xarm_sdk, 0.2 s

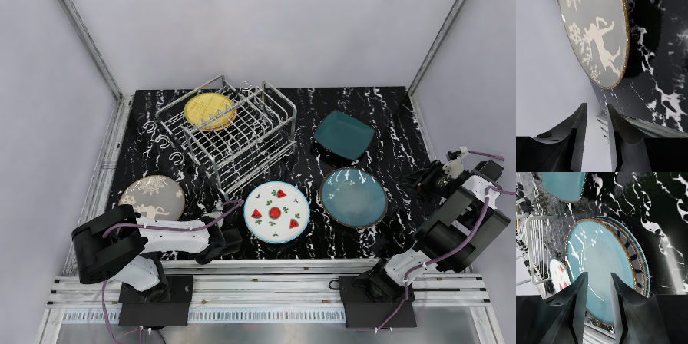R 284 -407 123, 69 42 -59, -29 -58 -76, 20. L 151 284 81, 63 57 -53, -37 -38 -85, 20. Camera -169 11 963, 50 1 -86, 0 -100 -1
right.set_servo_cartesian([284.4, -407.2, 123.5, -127.7, -16.4, -46.6])
right.set_gripper_position(196)
left.set_servo_cartesian([150.9, 283.7, 81.0, -122.0, -1.8, -46.7])
left.set_gripper_position(197)

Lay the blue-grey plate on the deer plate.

right.set_servo_cartesian([232.2, -400.7, 112.2, -133.7, -16.0, -45.8])
left.set_servo_cartesian([151.0, 283.6, 81.0, -122.0, -1.9, -46.6])
left.set_gripper_position(201)
